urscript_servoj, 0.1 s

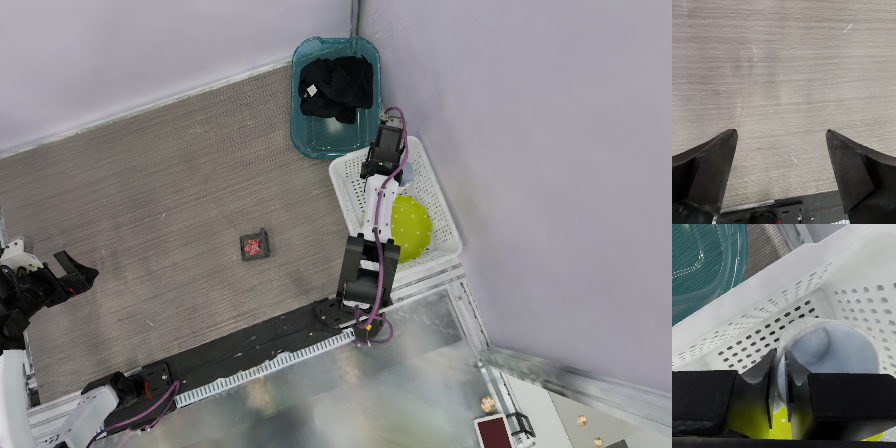R joints -32 93 61 -27 3 -2, 310 -508 78, 42 -32 -85, -52 -85 7, 7. L joints 2 68 63 -48 10 -4, 284 282 184, 59 -16 -80, -2 -98 18, 87. Camera 9 -263 1107, 19 -7 -98, -35 -94 0
servoj([-0.5600, 1.6183, 1.0655, -0.4691, 0.0545, -0.0372]) # right
rq_move(235) # right
servoj([0.0273, 1.1842, 1.0917, -0.8450, 0.1753, -0.0637]) # left
rq_move(0) # left

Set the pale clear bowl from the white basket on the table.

servoj([-0.5537, 1.5527, 1.2344, -0.6530, 0.0666, -0.0285]) # right
rq_move(255) # right
